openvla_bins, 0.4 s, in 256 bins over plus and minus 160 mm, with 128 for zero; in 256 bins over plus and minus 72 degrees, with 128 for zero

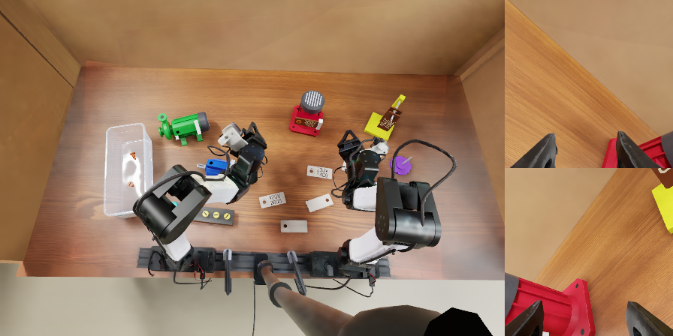R 331 -99 911, 13 -78 61, 60 55 58, 53. L -12 -126 884, 0 -82 57, 71 -40 -57, 37. Camera 930, -1 -36 -93

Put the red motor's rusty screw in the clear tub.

117 128 129 130 115 131 145 163 129 140 132 123 141 102
